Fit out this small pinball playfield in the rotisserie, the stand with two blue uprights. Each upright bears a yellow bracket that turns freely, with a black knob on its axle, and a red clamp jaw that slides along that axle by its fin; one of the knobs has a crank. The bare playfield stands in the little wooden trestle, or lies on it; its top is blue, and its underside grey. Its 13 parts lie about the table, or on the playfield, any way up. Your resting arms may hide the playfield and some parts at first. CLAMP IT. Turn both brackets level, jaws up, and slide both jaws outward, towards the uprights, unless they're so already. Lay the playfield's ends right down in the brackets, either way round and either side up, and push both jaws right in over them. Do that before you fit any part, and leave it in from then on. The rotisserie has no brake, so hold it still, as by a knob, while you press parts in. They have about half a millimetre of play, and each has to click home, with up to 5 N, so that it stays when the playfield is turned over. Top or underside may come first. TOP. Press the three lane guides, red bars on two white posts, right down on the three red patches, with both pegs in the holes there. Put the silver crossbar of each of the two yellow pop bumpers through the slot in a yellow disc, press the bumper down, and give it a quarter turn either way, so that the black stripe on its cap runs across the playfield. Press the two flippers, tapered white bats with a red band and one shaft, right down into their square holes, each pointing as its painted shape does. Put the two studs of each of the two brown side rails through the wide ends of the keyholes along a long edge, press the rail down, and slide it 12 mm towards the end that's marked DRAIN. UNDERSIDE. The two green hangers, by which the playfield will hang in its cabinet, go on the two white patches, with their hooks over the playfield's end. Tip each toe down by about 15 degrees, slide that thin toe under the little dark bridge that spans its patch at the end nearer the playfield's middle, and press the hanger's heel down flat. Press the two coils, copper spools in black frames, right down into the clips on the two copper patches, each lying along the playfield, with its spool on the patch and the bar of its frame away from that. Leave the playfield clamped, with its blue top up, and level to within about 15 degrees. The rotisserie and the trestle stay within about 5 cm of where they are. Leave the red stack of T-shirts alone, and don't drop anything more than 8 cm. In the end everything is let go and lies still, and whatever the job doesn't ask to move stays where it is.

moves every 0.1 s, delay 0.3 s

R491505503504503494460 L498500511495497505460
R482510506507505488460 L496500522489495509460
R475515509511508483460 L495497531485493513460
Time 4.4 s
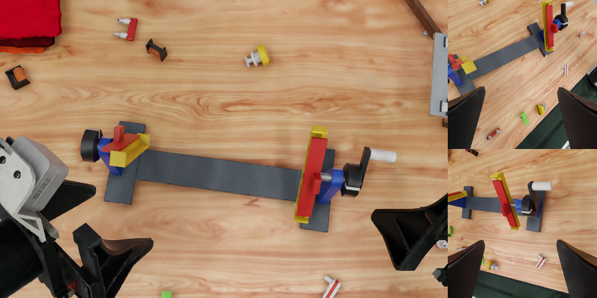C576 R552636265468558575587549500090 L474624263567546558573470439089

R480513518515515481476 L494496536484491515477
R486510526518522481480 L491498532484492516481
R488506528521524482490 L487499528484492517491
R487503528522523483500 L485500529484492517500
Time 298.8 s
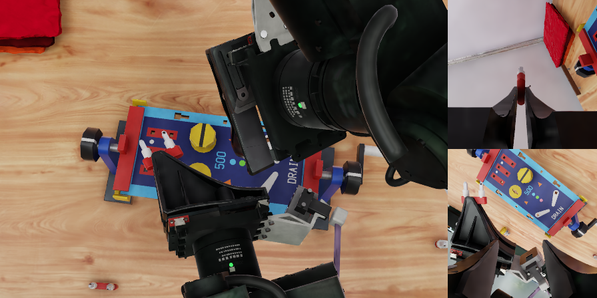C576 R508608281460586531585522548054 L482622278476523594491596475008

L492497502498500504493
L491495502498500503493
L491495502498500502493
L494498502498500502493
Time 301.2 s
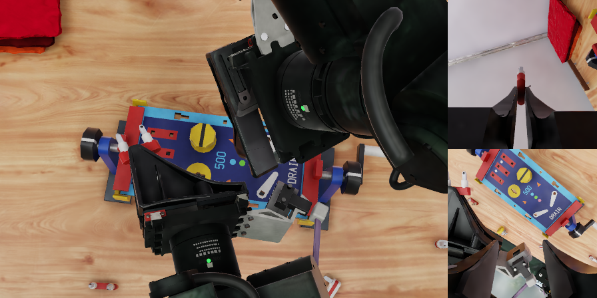C576 R508609281460586531584521550054 L478620278475524594486595472008

R525465493514494503507 L500496522487504494493
R531457493519492503500 L500491526485506491493
R534458494520491501500 L503487526484508489493
R532467498518493499500 L505486523485508489493
R534481505517491494500 L506487526483509488493
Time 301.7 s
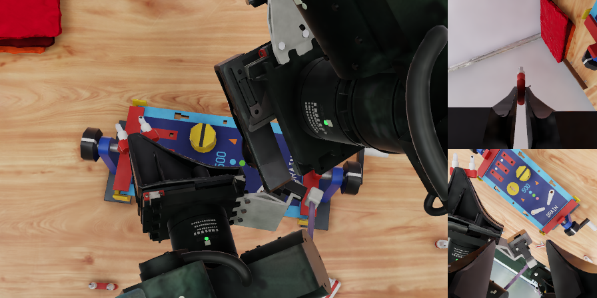C576 R512601278457582537581518556063 L477623284474535590486591461008

R536492511517489490500 L506489528480510488493
R538505518517486485500 L505492532477511489493
R537509523518484483500 L506497533475512491493
R535514524517482482500 L508505530472514493493
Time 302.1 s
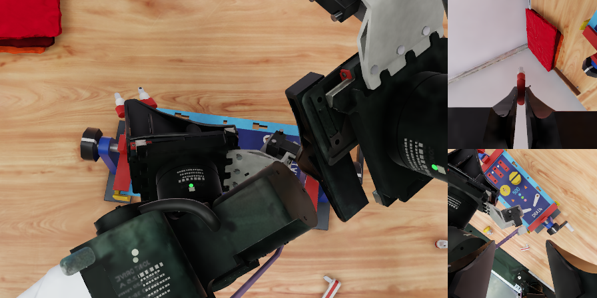C576 R525594277455576547576505565063 L476618294484553583497584446008

R534517525517481481500 L509510526471515494493
R534520519516481481500 L509513518471515493493
R534521513517480482500 L508514510472515492493
R524511509515484487500 L507513500478513494493
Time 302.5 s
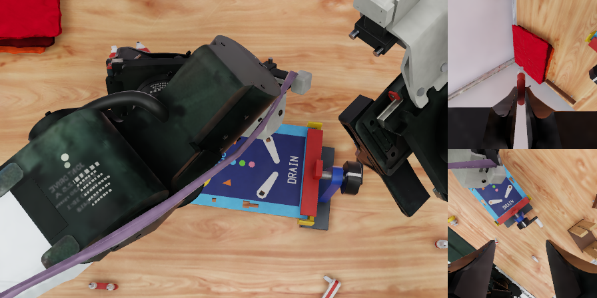C576 R537600281462578550565484574063 L476616306495571570501570429008

R522509501515485491500 L507514493480512495493
R518510495514486494500 L507516489481511495493
R521521487512487494500 L507515490481511494493
R518524483512487495500 L505518488481510493493
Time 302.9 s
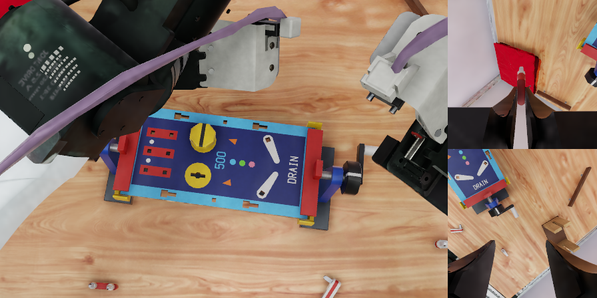C576 R545606280465577553552468579063 L476619309504583556500556417008

R513524484512486496500 L504520484481509493493
R510527485512487497500 L505522480481509493493
R504519494509489498500 L507516484486508493493
R503522496508490498500 L507519483485508493493
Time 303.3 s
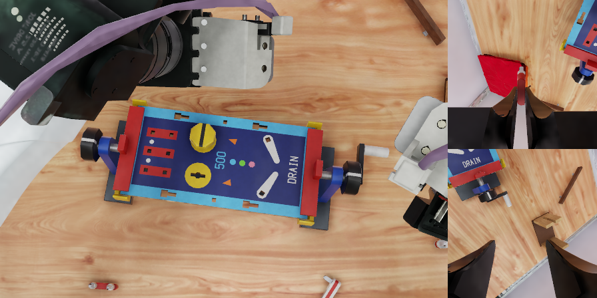C576 R554615272466574557542457580063 L476624308511590541497542409008

R502524497508490498500 L506524481484508494493
R504535493508490497500 L505527477482508493493
R502527495506491498500 L505521481486507494493
R500524497507491498500 L506519480486507493493
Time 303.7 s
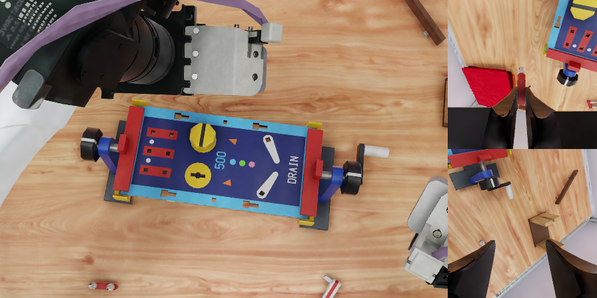C576 R558622267463570562534448579063 L477628304517594529495530405008

R499524498509491499500 L506518480487507492493
R499537496508490497500 L506523477485508491493
R499529497505492498500 L505516481488507492493
R497525501507491498500 L507512487493506491493
